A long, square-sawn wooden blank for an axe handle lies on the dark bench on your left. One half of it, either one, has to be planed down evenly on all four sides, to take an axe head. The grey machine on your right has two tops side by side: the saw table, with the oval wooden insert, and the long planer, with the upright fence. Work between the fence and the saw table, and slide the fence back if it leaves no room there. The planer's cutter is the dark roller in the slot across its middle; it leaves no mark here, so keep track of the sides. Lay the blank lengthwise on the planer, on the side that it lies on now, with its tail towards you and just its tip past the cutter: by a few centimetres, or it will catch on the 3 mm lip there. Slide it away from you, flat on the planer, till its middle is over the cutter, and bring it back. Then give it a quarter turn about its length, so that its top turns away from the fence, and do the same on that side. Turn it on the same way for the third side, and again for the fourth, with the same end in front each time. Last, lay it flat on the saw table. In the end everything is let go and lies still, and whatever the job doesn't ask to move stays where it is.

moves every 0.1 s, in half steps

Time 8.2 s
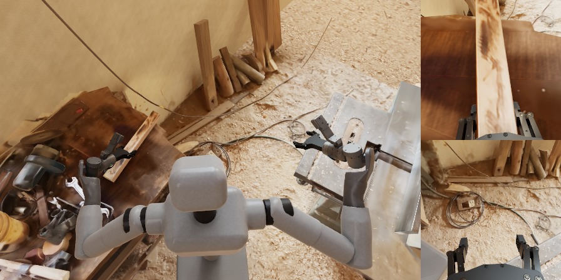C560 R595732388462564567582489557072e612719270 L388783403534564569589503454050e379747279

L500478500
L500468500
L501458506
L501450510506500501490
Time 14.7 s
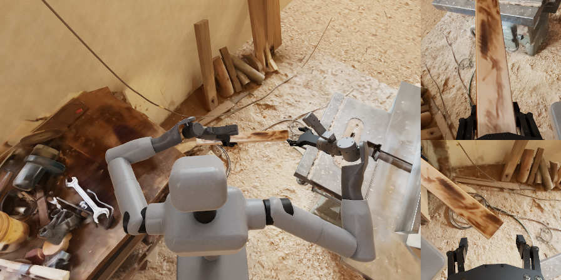C560 R588732392455563563573485567072e615717274 L526752400574564523504530405050e403718357

R373510546511440492500e532458588
R360518537511434490500e528450601
R358526524509434489500e521444608
R366530508507436491500e511444608
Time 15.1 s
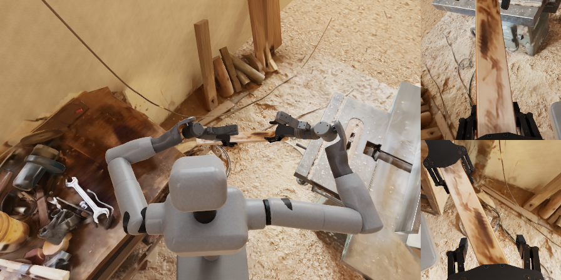C560 R557735399433562540530473592072e620706296 L526752400574564523504530405050e403718357

R382532496505440491500e501446599
R406534489503450492500e494452586
R429530485501462496500e491464564
R460518489500478498500e493476537
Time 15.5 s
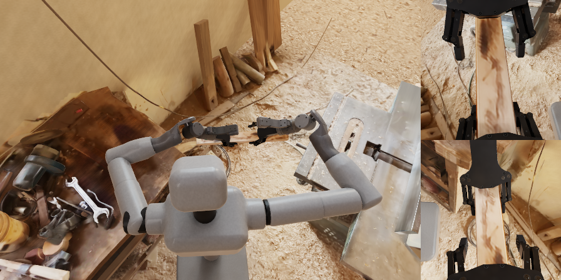C560 R539741397425564518498471596072e620698311 L526752400574564523504530405050e403718357

R488504498500492498500e496488515
hold
hold
hold
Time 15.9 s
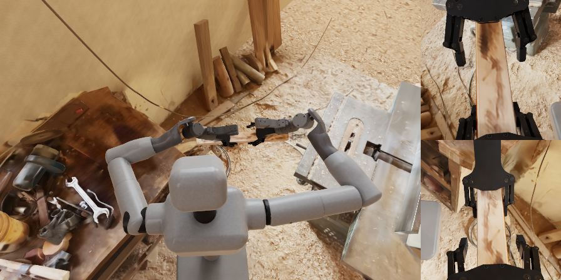C560 R538742397426565517496471596072e619696313 L526752400574564523504530405050e403718357

hold
R496508503
R495516505
R495522505
R497522505
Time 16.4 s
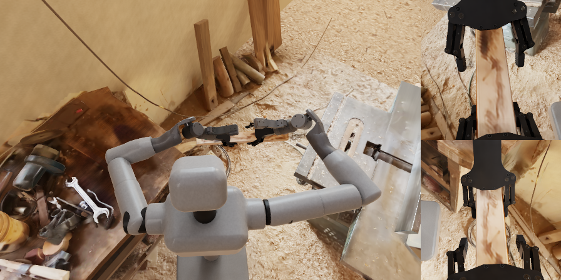C560 R537744398425564517496470595072e619696314 L526752400574564523504530405050e403718357

R496520503
R496518503
R498516502
R499514504
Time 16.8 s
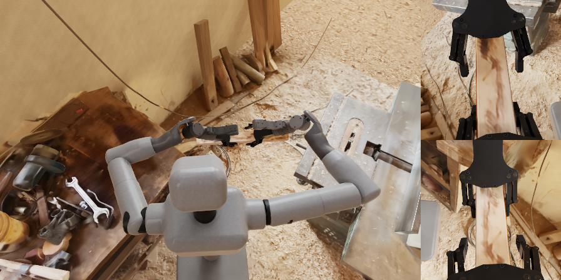C560 R536747399425564517496471595072e619696315 L526752400574564523504530405050e403718357

R499512504
R498512502
R498512500
R498512502
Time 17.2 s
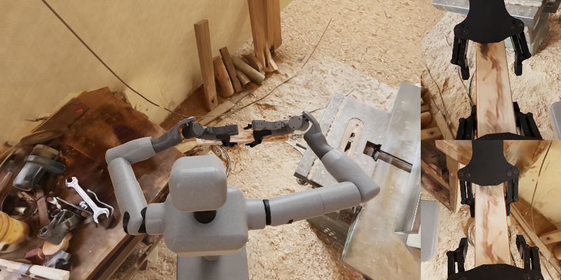C560 R536749399425564517496471596072e619695316 L526752400574564523504530405050e403718357

R498510502
R498510502
R498510502
R498512500
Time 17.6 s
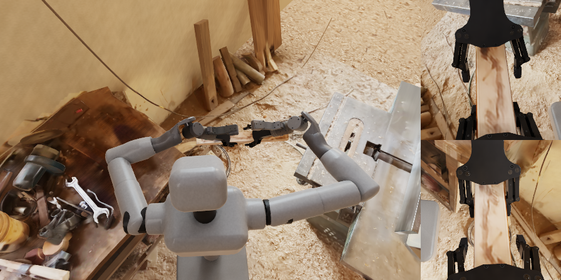C560 R535750400425564517496471596072e618695317 L526752400574564523504530405050e403718357

R498512500
R498512500
R498510502
R500510502
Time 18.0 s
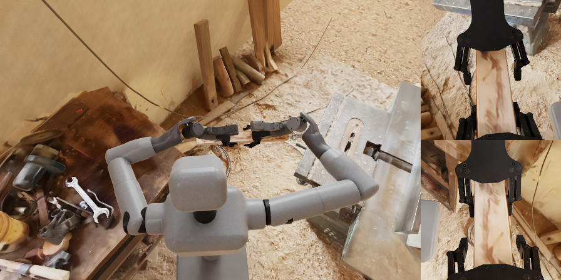C560 R535752400425564517496471596072e618695318 L526752400574564523504530405050e403718357

R500508502
R500506500
R500504500
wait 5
R502502500500500500460
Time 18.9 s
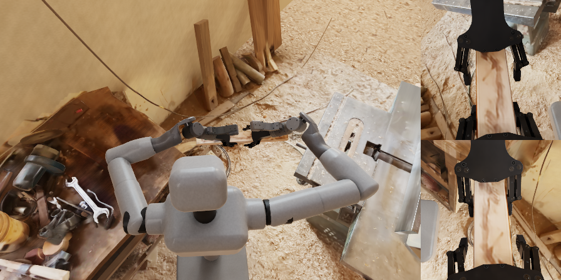C560 R535752400425564517496471595067e618695318 L526753400574564523504530405050e403718357

R502502500500500500460
R500502500500500500460
R500500500500500500460
R500500500500500500460
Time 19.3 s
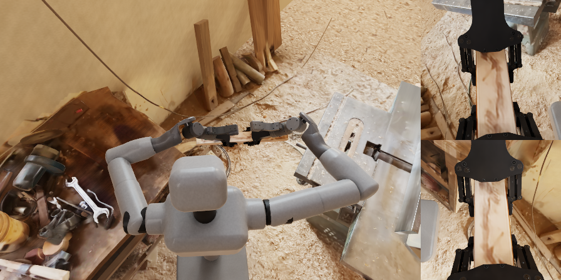C560 R535752400425564517496471595049e618695318 L526753400574564523504530405050e403718357

R500500500500500500460
hold
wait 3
L500500500500500500524
L500500500500500500524
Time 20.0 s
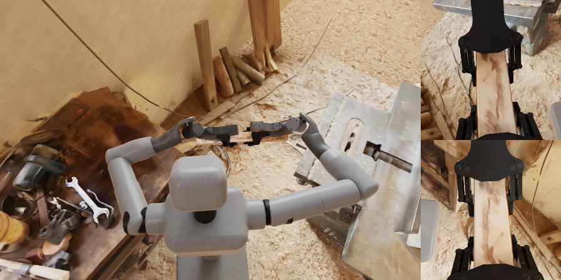C560 R535753400426565516496471596049e618695318 L526752400574563523504530405059e403718357

L500500500500500500521
R496490503 L494512501498498502506
R496490503 L494512501
R498492502 L496510499
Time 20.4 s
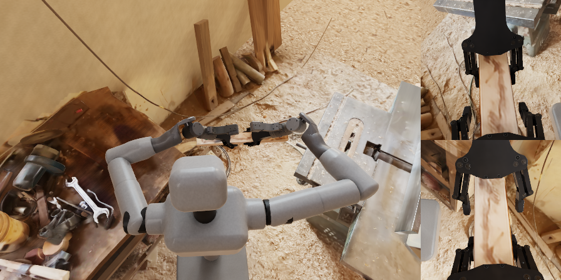C560 R535753400426565516496471596049e618695318 L526752400574563523504530405072e403718357

R498494502 L498506498
R500496502 L496492499
L495480497
L495468497
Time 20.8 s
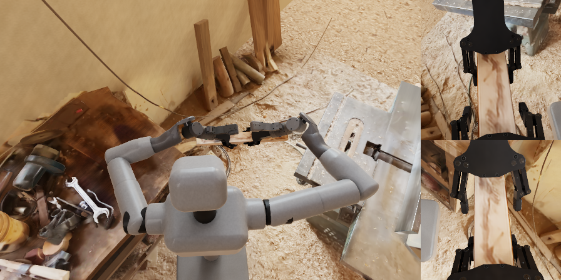C560 R535753400426565517496471596049e618695318 L525750400574564523504529404072e403717357

L495464497
L495468497
L495468497
L495468497
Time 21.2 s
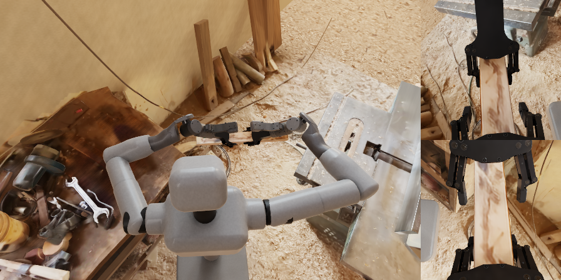C560 R535753400426565517496471596049e618695318 L524745399574564523504529404072e402715357

L495464497
L495464497
L495468497
L498482500
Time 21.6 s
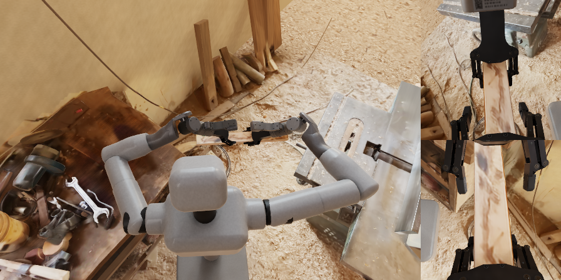C560 R535753400426565517496471596049e618695318 L524739398574564523504529405072e402713357

L500492500
L500496500
L500496500
L500496500
L500496500
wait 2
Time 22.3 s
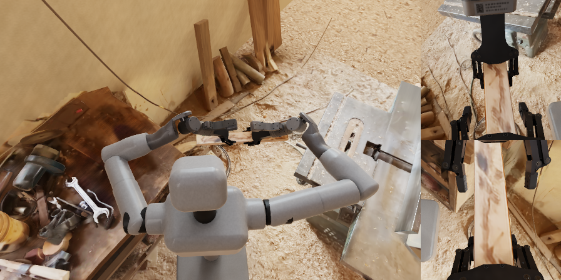C560 R535753400426565517496471596049e618695317 L524739398574563523504530405072e402712357

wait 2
R516498516500510502490e503504492
R566490556503532506490e508514473
R648482605505564509490e513526448
R742480628506594513490e514536423
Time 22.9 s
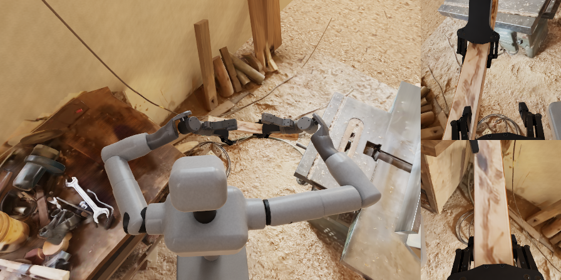C560 R555749415431560541527469591049e620699311 L524739398574563523504530405072e402712357

R832490608502614518490e511546404
R727502550500574512490e505528437
R765516506500580512490e499536432
R857528451498608518490e491546408
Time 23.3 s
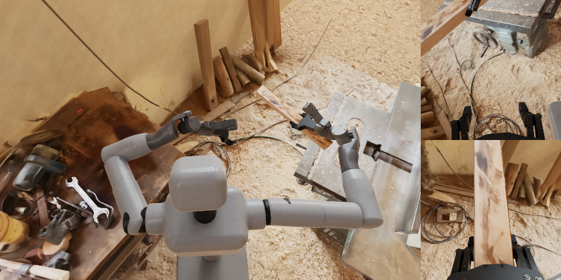C560 R612750424464554577580474555049e620706296 L524739398574563523504530405072e402712357

R798534449496588513490e492536428
R768552382494582515490e484534429
R801572309493598521490e474542417
R753570332490582514490e479534434
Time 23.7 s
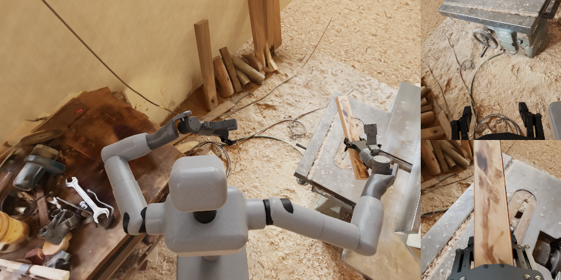C560 R674762396514557581599486493049e617714279 L524739398574563523504530405072e402712357

R678576314490568516490e476528445
R659572288494570517490e472528443
R636574312489558512490e477522453
R571556359491538511490e482514470
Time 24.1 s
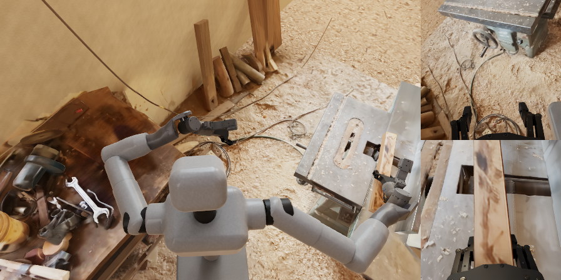C560 R702775361539563567589495454049e612719269 L524739398574563523504530405072e402712357

R539528418497522506490e490510483
R534526427494518503490e492508485
R504506485
R495496511
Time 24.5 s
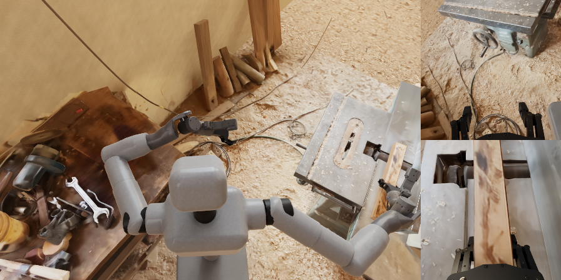C560 R707779350543565562584496446049e611720267 L524739398574563523504530405072e402712357

R497498506
R499498504
R499498504
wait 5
R498510498
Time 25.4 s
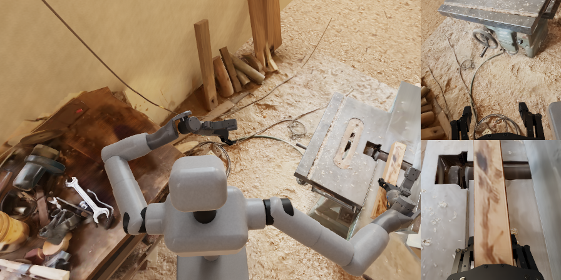C560 R706778351543565562584496446049e611720268 L524739398574563523504530405072e402712357

R498518498
R497524496
R499524494
R499522494
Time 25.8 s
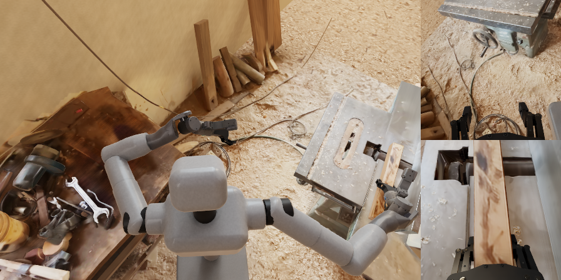C560 R706782351543565562585495447049e611721268 L524739398574563523504530405072e402712357

R499520494
R501514494
R501514494
R501514496
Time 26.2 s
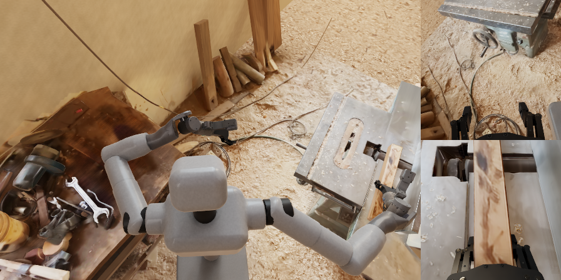C560 R705785351543565562585495447049e610722268 L524739398574563523504530405072e402712357

R499514496
R499514496
R499512496
R501512496
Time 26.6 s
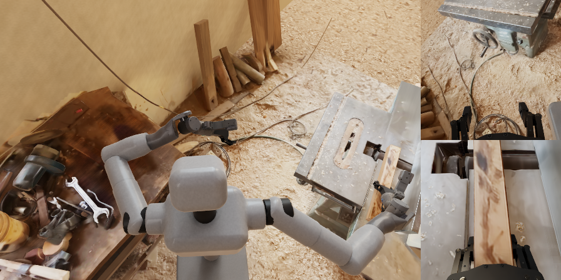C560 R705787351543566562585496447049e610723268 L524739398574563523504530405072e402712357

R501512496
R499512496
R499510496
R501512496
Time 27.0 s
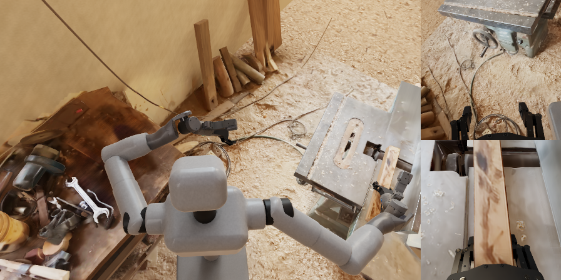C560 R705788350543565562584496447049e610723268 L524739398574563523504530405072e402712357

R501512496
R499512496
R500510498
R499510496
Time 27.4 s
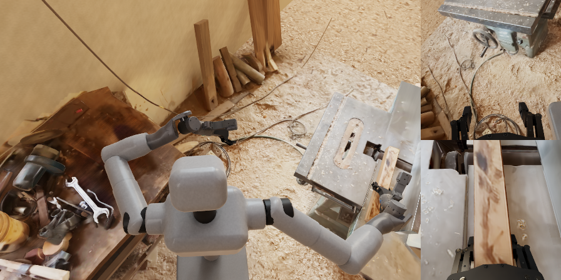C560 R705789350543565562585496447049e610724269 L524739398574563523504530405072e402712357

R499508496
R499508496
R499508496
R499508494
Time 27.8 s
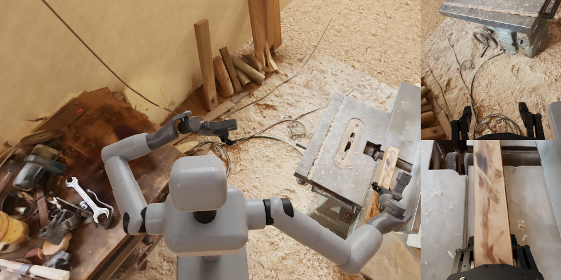C560 R705789351543565563584496447049e610724269 L524739398574563523504530405072e402712357

R499508494
R499506494
R499506494
R499506494
R499506494
R499506494
R499506496
R499506496
R499506496
R499506496500500502524
R499506496500500502524
R499506496498500500521
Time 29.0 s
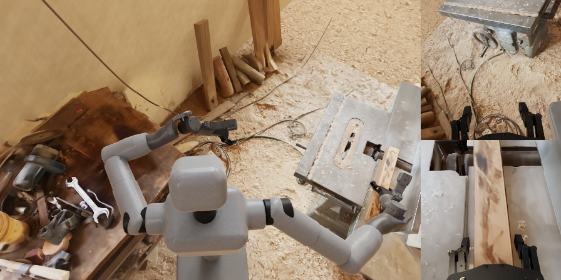C560 R705789351543564564585497447067e610724269 L524739398574563523504530405072e402712357

R499506494496500501505
R499506494
R499506496
R499506496
R492502485
R487498476498500498500
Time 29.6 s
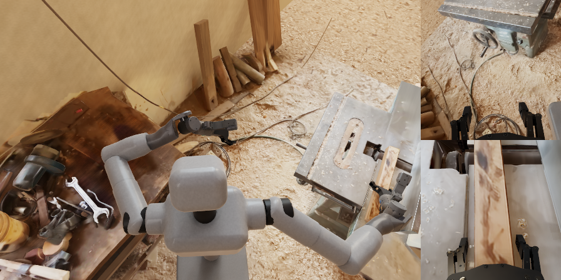C560 R704790349542565563585496447071e610724268 L524739398574563523504530405072e402712357

R484496470
R484492474
R485488476
R485484480502500498500
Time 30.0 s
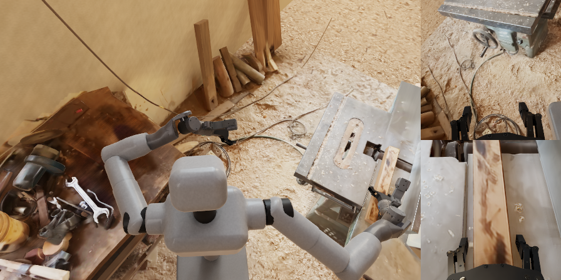C560 R701790343543566562584496446071e606724262 L524739398574563523504530405072e402712357

R490484487
R490486487
R488488486504498497500
R485488482
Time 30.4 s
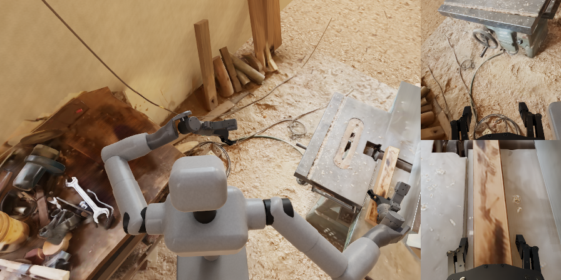C560 R698789339543565563584496446071e603723257 L524739398574563523504530405072e402712357

R485488480
R486486484
R488486484
R488486487
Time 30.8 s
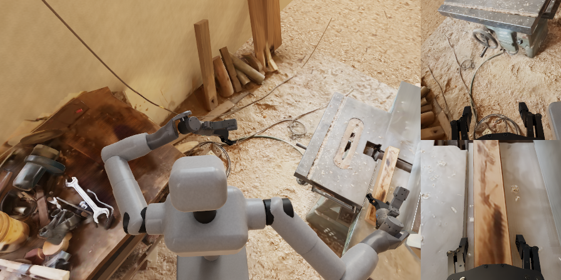C560 R695789334543565563584497446071e600723253 L524739398574563523504530405072e402712357

R493488495503498495500
R495488497
R493490493
R493490493
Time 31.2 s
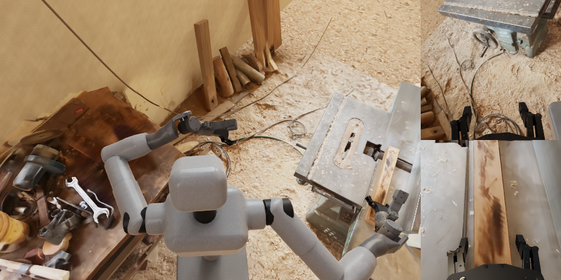C560 R693788332543564563584496446071e598723251 L524739398574563523504530405072e402712357

R493488495
R494486497
R495488497
R495488497e489510493
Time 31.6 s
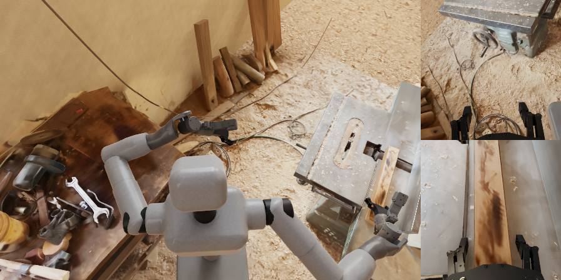C560 R692788329543564563584496446071e596722249 L524739398574563523504530405072e402712357

R496488499e489512493
R496486503
R498486502
R498488500
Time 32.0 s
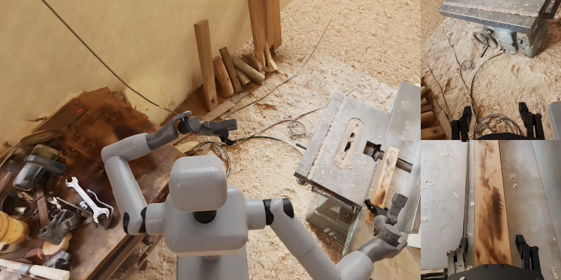C560 R691788328543564564584496446071e594724248 L524739398574563523504530405072e402712357

R498488500
R498488500
R498488500
R498488500
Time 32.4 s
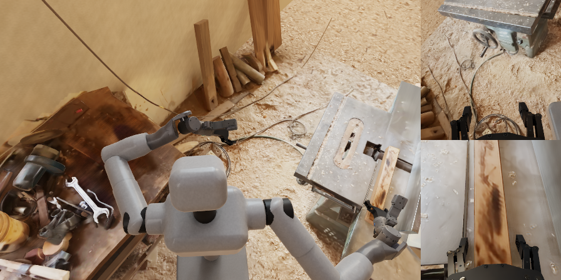C560 R690788326543564563584496446071e593724247 L524739398574563523504530405072e402712357

R498488500
R498488500e489510495
R498488500e489512495
R499486506
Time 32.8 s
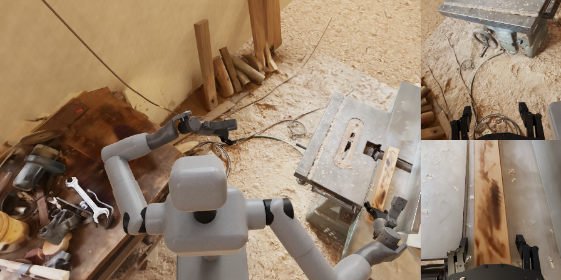C560 R689788325543564563584496446071e591725246 L524739398574563523504530405072e402712357

R501488508
R501490508
R503490508
R503490508
R503488508
R501490508
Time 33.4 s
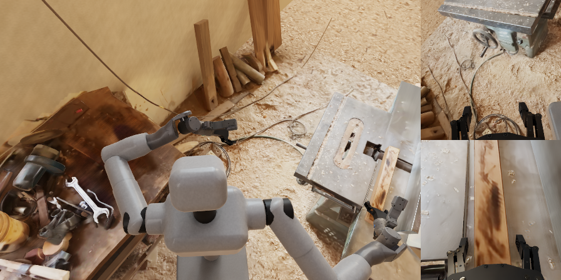C560 R689787325544563564584496446071e591725246 L524739398574563523504530405072e402712357

R501494506
hold
hold
hold
hold
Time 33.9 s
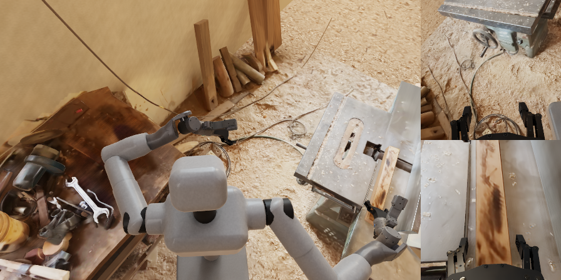C560 R689787326544563564585496447071e591725246 L524739398574563523504530405072e402712357

R500500500502500498460
R500500500502500498460
R500502498500500500460
R498502498500500500460
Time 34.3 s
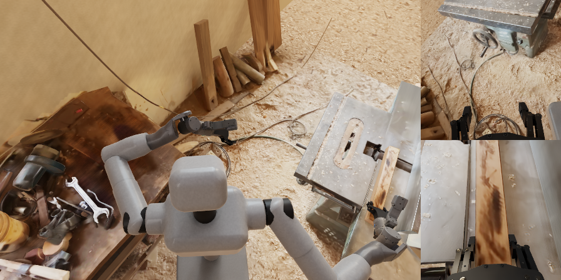C560 R689786326544562565585495447048e591725246 L524739398574563523504530405072e402712357

R498502498500500500460
R498502498500500500460
R505502509
R513502518
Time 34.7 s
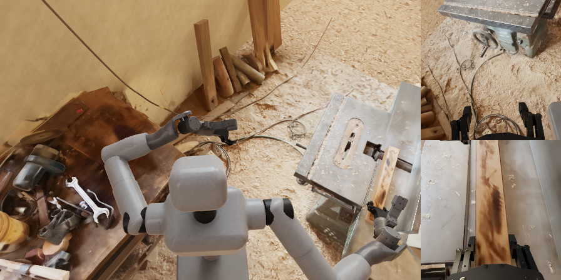C560 R689786326544562565585495447048e591725246 L524739398574563523504530405072e402712357

R516502528
R516502528
R516502528
R516502528
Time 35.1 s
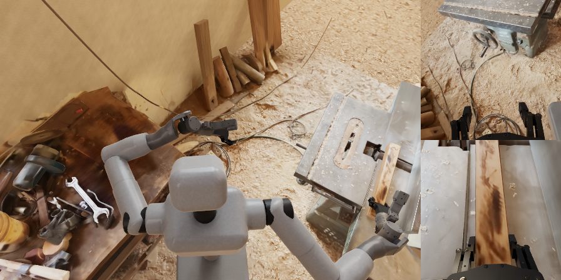C560 R693786331544562565585495447048e595726250 L524739398574563523504530405072e402712357

R516502528
R511502521
R511502521
R513500522
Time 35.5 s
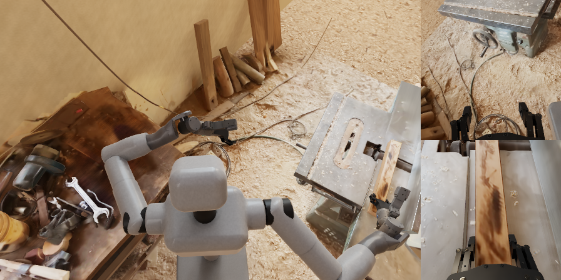C560 R696786335544562565585495447048e598727253 L524739398574563523504530405072e402712357

R514500528
R516502528
R516502528
R516500528
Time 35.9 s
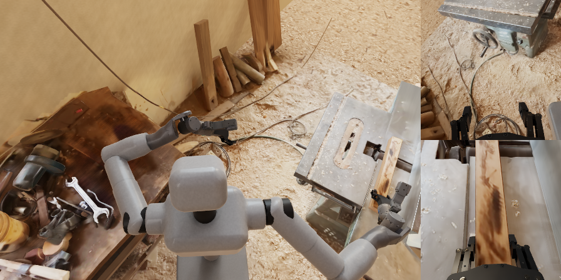C560 R699786340544562565585495447048e602727258 L524739398574563523504530405072e402712357

R516500528
R511500521
R511500521
R513500524
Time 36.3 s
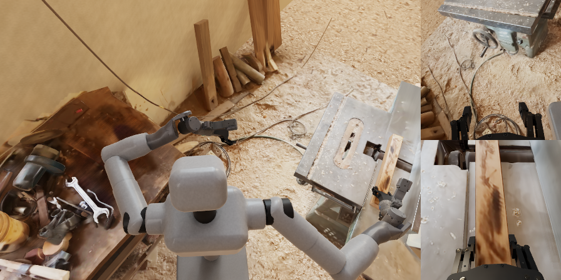C560 R702786345544562565585495447048e605727261 L524739398574563523504530405072e402712357

R514500528
R516500528
R516500528
R516500528
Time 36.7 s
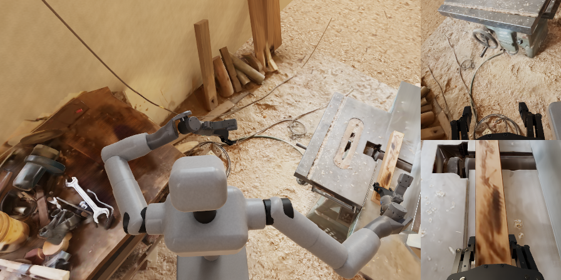C560 R704786349544562565585495447048e607727266 L524739398574563523504530405072e402712357

R516500528
R511500521
R511500521
R513500524
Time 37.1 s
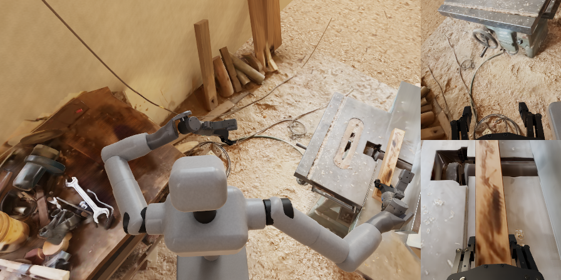C560 R708786354544562565584495447048e610727271 L524739398574563523504530405072e402712357

R514500528
R514500528
R516500528
R516500528
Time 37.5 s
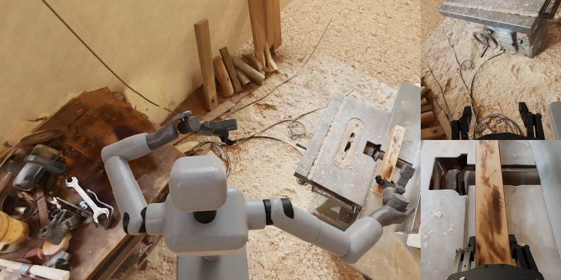C560 R710786358544562565585495447048e613726277 L524739398574563523504530405072e402712357

R516500526
R511500519
R503500510
hold
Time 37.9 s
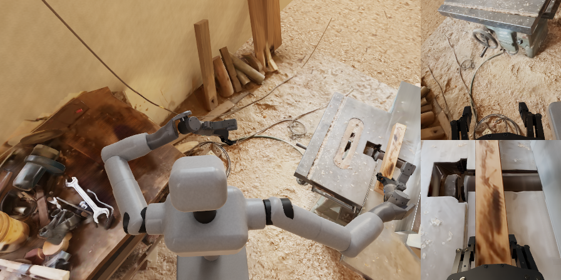C560 R712786362544562565585495447048e614726281 L524739398574563523504530405072e402712357

R493500491
R485500482
R484500474
R486500472
